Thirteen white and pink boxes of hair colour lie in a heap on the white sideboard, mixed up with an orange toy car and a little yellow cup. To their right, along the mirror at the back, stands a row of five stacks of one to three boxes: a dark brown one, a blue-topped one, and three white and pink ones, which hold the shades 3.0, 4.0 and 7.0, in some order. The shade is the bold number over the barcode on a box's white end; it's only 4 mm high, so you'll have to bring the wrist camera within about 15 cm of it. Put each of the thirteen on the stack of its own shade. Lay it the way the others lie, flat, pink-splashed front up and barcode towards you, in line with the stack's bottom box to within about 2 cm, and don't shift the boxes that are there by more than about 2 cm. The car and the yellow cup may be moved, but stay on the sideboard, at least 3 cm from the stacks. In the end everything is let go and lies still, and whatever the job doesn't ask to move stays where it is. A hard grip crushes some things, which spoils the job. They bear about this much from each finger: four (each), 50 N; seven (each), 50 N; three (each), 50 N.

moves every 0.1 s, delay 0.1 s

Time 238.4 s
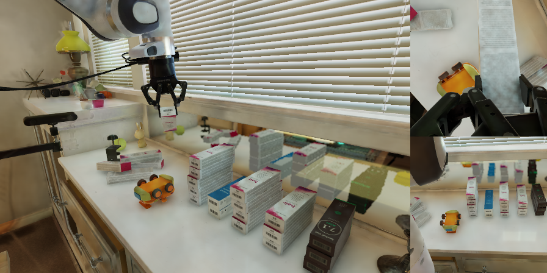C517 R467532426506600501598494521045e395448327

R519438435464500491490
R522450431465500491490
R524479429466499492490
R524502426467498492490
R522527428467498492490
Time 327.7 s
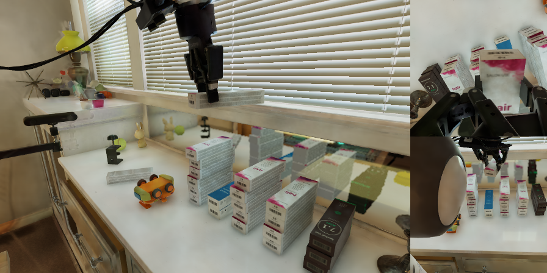C517 R501523370513599504456503590045e391444305

R539569507503477500490
R538570506503479500490
R534562507503483500490
R531552508504487499490
R525533510504491499490
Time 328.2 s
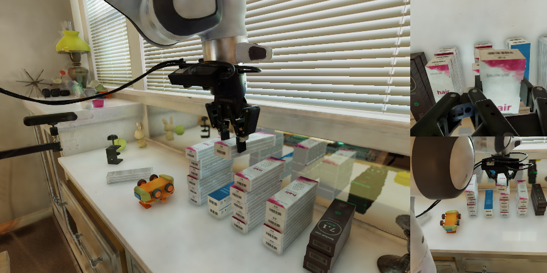C517 R513551371510599506436502577045e404448317

R521517512504494498490
R515501510504496498490
R510493509504497498490
R507489507504498498490
R505488505504498498490
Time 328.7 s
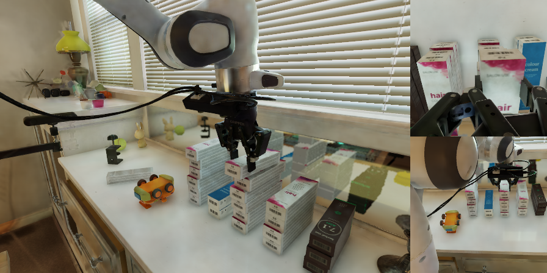C517 R518558373510599506433502575045e409452323

R504489505504498499490
R503490504504498499490
R502492503503499499490
R501494501
R499496500
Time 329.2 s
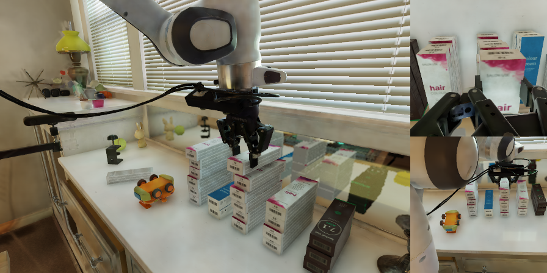C517 R519556374511599509432501574045e410452323

R498497500
R497498500
R497499500
R497500500
R497500500
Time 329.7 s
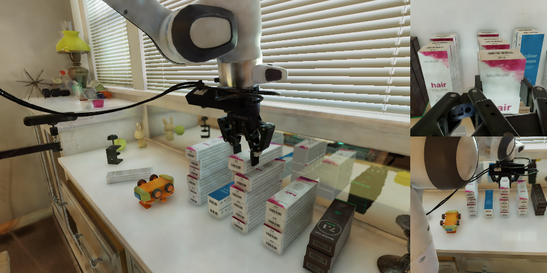C517 R520555374511599510432500574045e409451322

R497501500
R497501499
R497501499
R498501499
hold
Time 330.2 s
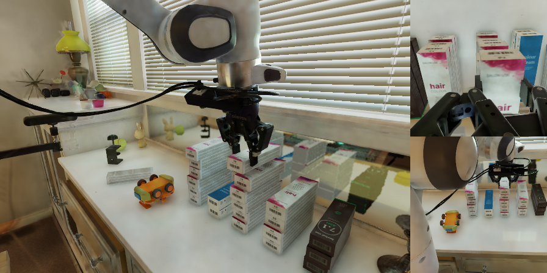C517 R519556374511599510432500574045e409451322

hold
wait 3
R505502504
R510504508501501499490
R514508511
R518511513
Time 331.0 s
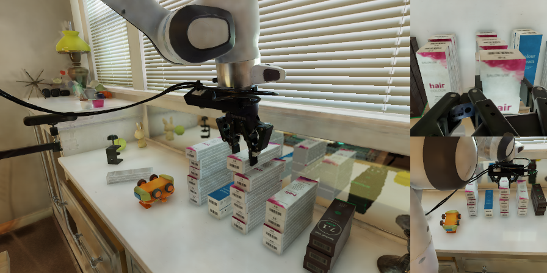C517 R519555375512599511433500574045e409451322

R516516511
R515518510
R512514508
R511510507
R510505506
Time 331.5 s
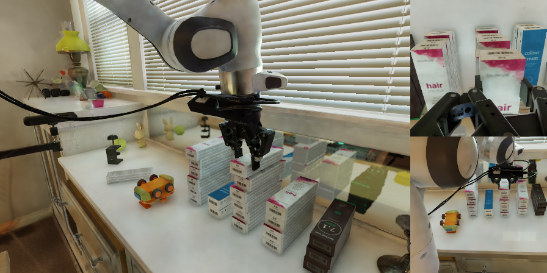C517 R521559376512599511434500575045e411453324

R509503506
R509503506500500500517
R509503505500500500517
R508504505500499500517
R506504503499499501511
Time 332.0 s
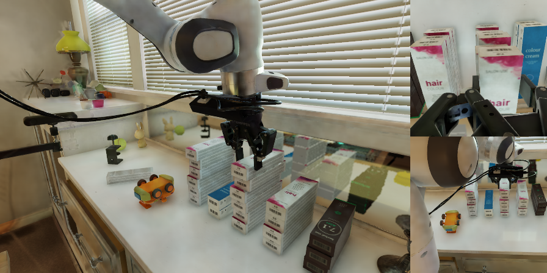C517 R523559377513599511434500575060e412453325

R503500501
R501494499
R498480498
R496467497
R484461504499501502500
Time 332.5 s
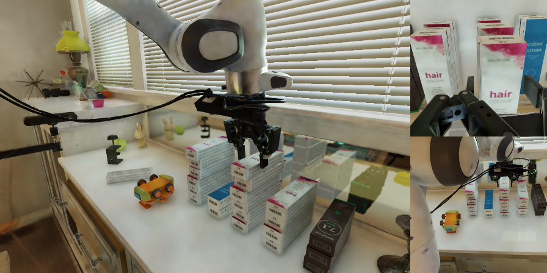C517 R525557379513599511433500574062e412454327

R472457510498502504500
R452462522496505506500
R438467533494507509500
R429475540492509511500
R428481541490510512500
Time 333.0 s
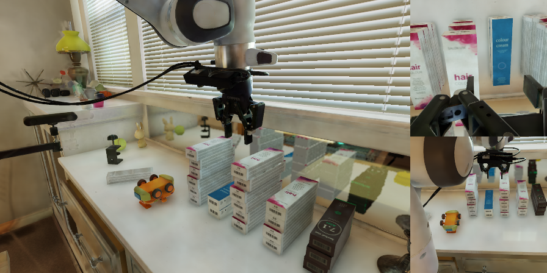C517 R511545392504599510436495576062e409452326

R430489539489511514512
R432494537488512515512
R436503537487513516510
R438512540487514517500
R440521543486515518500
